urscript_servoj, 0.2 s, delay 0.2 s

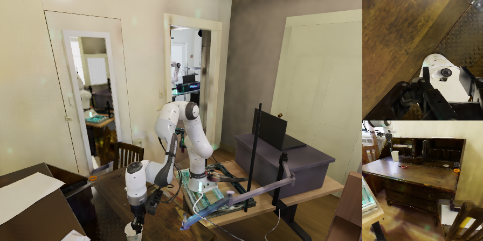R joints 12 14 28 -122 -10 135 74, 444 356 128, 0 -1 -100, 45 89 0, 46. Camera 467 1097 940, -28 -90 -34, -95 30 0
servoj([0.2054, 0.2477, 0.4825, -2.1309, -0.1798, 2.3612, 1.2838])
rq_move(123)

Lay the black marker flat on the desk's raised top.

rq_move(245)
